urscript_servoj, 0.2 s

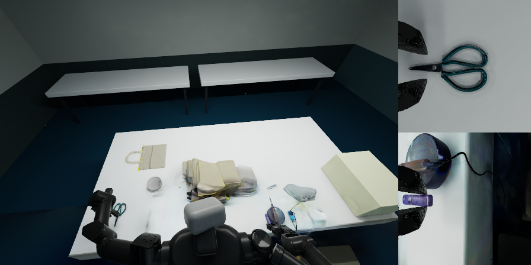R joints 98 -46 -52 -131 115 -22 3, 153 -481 75, 47 2 -88, -3 100 0, 20. L joints -43 68 -48 -57 22 67 -54, 319 675 62, -5 1 -100, -7 -100 -1, 42. Camera -70 12 1349, 68 -4 -73, -9 -100 -3
servoj([1.7097, -0.8105, -0.9091, -2.2897, 2.0057, -0.3807, 0.0600]) # right
rq_move(199) # right
servoj([-0.7472, 1.1897, -0.8444, -0.9878, 0.3848, 1.1736, -0.9443]) # left
rq_move(140) # left

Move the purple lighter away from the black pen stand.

servoj([1.7346, -0.7819, -0.9602, -2.3220, 1.9892, -0.4037, 0.0470]) # right
rq_move(236) # right
